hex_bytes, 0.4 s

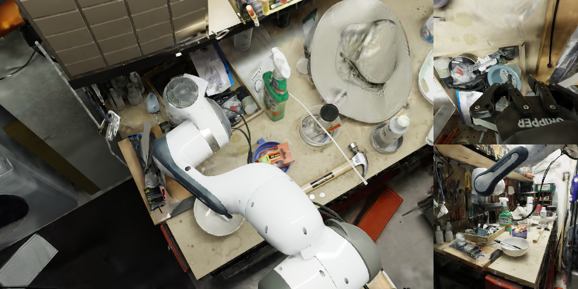R -86 1200 432, -4 99 14, -91 2 -42, 42. Camera 1273, 0 95 30, 100 0 0

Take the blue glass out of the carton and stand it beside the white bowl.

7FE8018017FB8087FE867
